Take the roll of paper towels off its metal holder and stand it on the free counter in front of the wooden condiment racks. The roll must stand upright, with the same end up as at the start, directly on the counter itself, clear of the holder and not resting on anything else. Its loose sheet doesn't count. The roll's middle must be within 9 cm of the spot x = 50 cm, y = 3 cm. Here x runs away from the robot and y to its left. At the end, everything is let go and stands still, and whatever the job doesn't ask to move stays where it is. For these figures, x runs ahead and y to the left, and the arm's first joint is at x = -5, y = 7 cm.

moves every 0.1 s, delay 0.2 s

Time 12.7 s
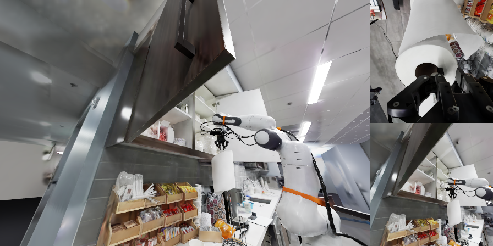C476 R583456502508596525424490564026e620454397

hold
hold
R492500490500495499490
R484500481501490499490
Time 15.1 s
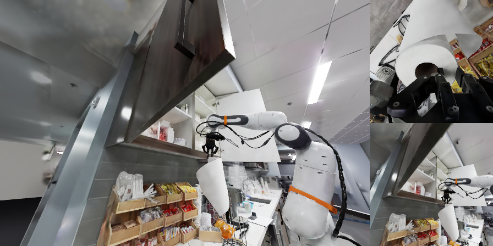C476 R546477474496596526401500487026e628454377

R484534495499481501490
R484538496499480501490
R483540498499478502490
R485536499499481502490
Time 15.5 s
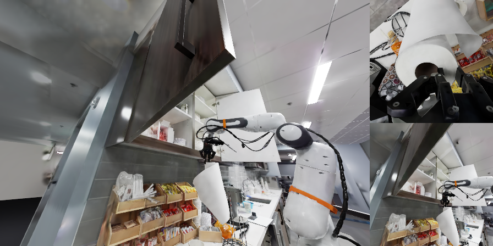C476 R540486473494597525405502470026e628454377

R485540500498480502490
R484542501498479502490
R485538502498481502490
R485541504498480502490
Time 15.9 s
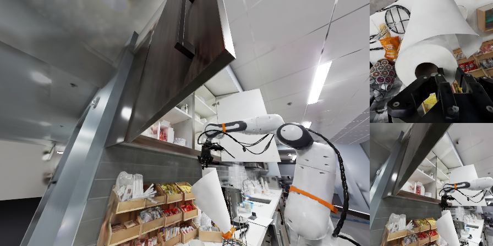C476 R536496473491597522412503452026e629454378

R484544505498479503490
R486539504498481503490
R487542505498480503490
R487544505498479503490
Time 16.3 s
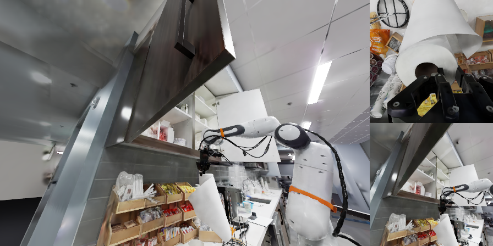C476 R531508474488598519422503437026e628453381

R489538504498481503490
R490541505498480503490
R490543505498479503490
R492537504499482503490
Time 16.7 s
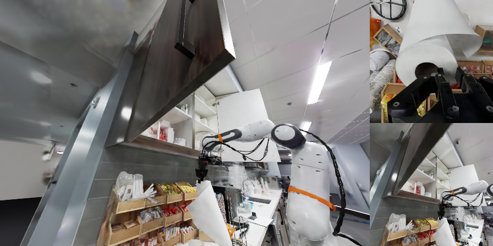C476 R528519476486598514435502424026e626453385

R492540505499487503490
R491542506499492504490
R490544506499494504490
R493534504499496504490
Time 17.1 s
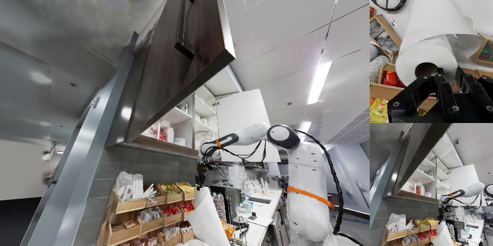C476 R526531477485598511447502415026e623453389

R495531503500497503490
R497526502500498504490
R498524501500499504490
R499522501500499504490
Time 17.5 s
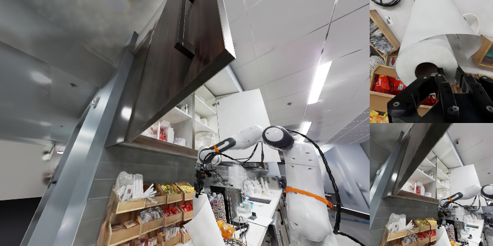C476 R523541479485598511449501414026e620453392

R500520500500499504490
R500517500500499503490
R501514499500499503490
R501513500500499503490
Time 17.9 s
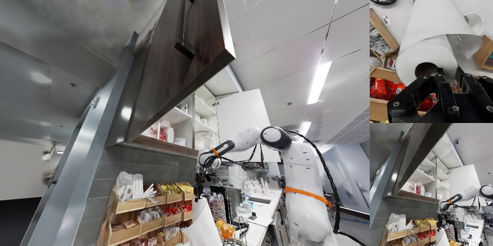C476 R523547479485598511449501414026e619454393

R501510500500499504490
R501510500500499504490
R502510499500499504490
R502509499500499503490
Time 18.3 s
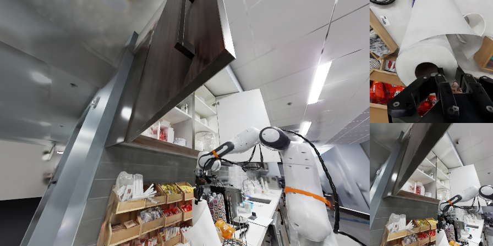C476 R523550479485598510449501414026e618454394

R502507499500499503490
R501504499500499503490
R501503499500499503490
R501503500500499503490
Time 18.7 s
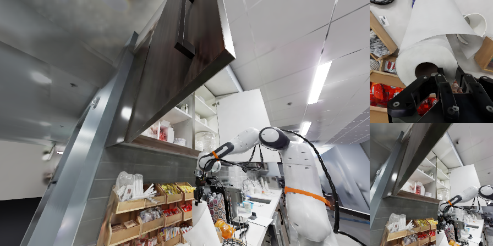C476 R523551479485598510449501414026e618454395

R501503500500499503490
R502503499500499503490
R502503498
R502502497
R502502497
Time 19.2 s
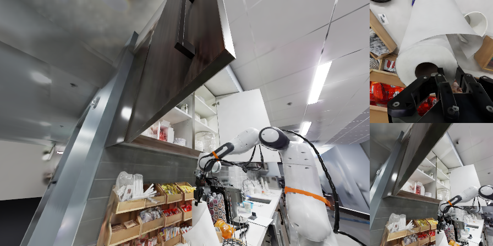C476 R523551480482598511449500414026e618454394

R501502497
R501502497
R501501498
R501501498
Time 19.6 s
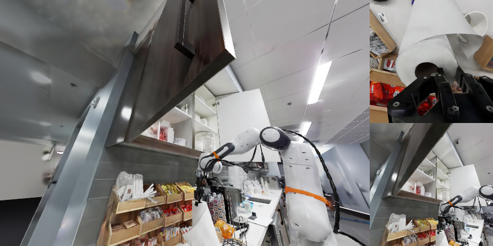C476 R523551480481598511450500414026e619454394

R500501498
R500501498
R500501498
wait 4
R501500499499500500521
R501500499499500500521
R501498499499500500521
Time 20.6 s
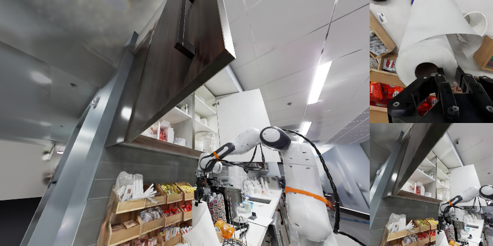C476 R523551479481598511450500414026e619454394

R501495501500500499513
R502483503
R502472503
R509455498502500500524
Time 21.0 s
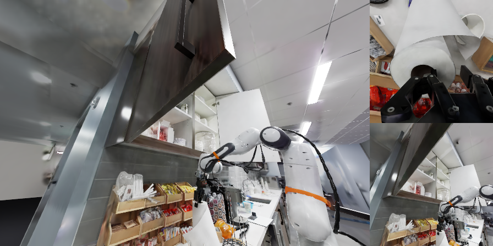C476 R523553478482598509449498414046e620454393

R515441493502500500524
R524434486502500501540
R531431481502501501531
R530438483502501501521
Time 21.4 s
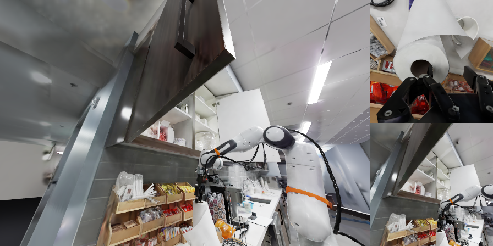C476 R526542475482598508450498413067e624453389

R526445486502501501512
R517463493
R510478500
R504489504
